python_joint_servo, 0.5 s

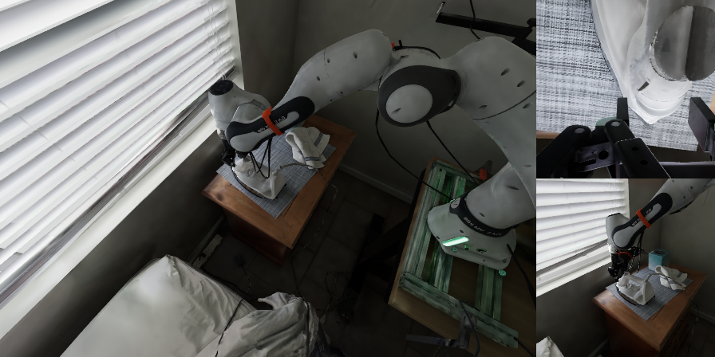R joints -2 66 15 -65 -18 129 17, 746 100 76, 0 0 -100, 1 100 0, 47. Camera 367 494 818, 26 -45 -86, -86 -51 0
arm.servo_j([-0.039, 1.150, 0.259, -1.138, -0.322, 2.258, 0.300])
arm.gripper.move(0.047)

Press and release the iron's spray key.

arm.servo_j([-0.060, 0.905, 0.277, -1.374, -0.298, 2.247, 0.332])
arm.gripper.move(0.000)
